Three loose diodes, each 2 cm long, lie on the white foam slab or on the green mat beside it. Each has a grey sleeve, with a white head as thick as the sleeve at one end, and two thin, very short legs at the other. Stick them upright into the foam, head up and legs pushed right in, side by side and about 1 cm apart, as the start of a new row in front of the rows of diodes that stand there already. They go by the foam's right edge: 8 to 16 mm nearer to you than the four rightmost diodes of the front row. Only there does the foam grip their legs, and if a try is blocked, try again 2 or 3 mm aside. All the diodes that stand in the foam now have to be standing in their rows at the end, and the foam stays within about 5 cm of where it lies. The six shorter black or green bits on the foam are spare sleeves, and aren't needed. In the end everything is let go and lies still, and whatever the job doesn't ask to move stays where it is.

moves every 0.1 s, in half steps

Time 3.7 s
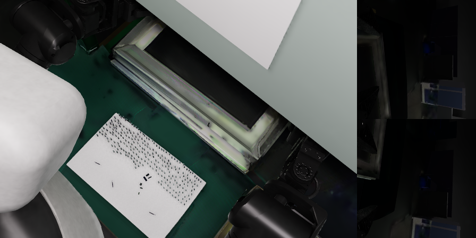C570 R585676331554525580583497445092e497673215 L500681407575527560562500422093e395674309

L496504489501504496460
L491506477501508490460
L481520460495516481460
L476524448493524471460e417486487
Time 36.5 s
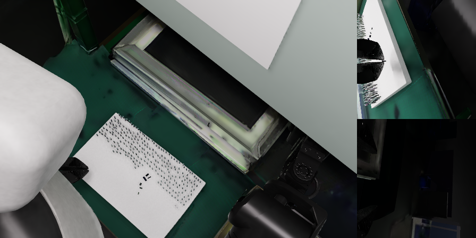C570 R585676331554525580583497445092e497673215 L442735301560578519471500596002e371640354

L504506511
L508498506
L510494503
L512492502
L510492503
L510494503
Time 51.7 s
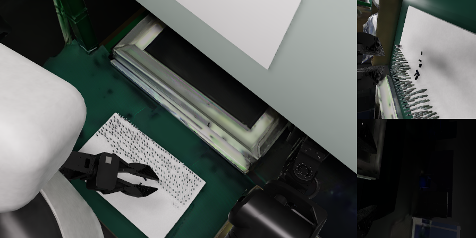C570 R585676331554525580583497445092e497673215 L489723290579560492510500599019e388646356

L497492516
hold
hold
hold
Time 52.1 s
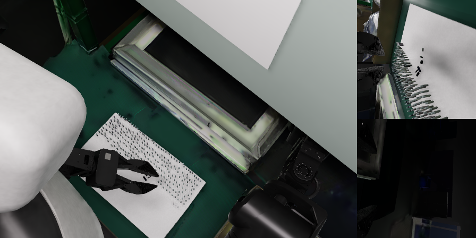C570 R585676331554525580583497445092e497673215 L489722291579560492510500599020e388645356

hold
hold
hold
hold
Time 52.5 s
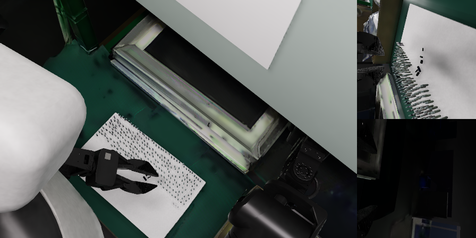C570 R585676331554525580583497445092e497673215 L489722291579560492510500599020e388645356

hold
hold
hold
hold
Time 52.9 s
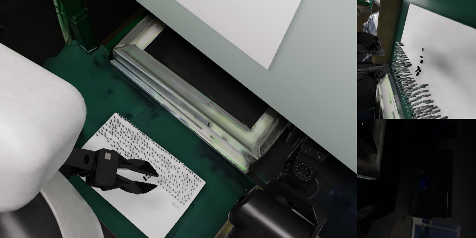C570 R585676331554525580583497445092e497673215 L489722291579560492510500599020e388645357

hold
hold
hold
hold
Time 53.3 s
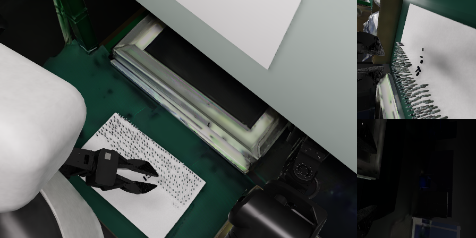C570 R585676331554525580583497445092e497673215 L489722291579560492510500599020e388645357

done
